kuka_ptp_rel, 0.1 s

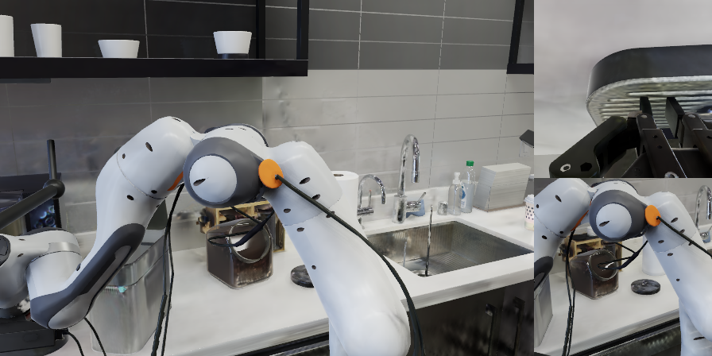R joints 68 28 -7 -103 -52 139 103, 427 581 57, 62 -1 -78, 4 100 2, 17. Camera -591 382 617, 92 -32 -23, -33 -94 0

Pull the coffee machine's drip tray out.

PTP_REL {A1 -0.15, A2 -0.83, A3 0.09, A4 0.38, A5 0.73, A6 -0.90, A7 -1.40}
GRIP(16.7)
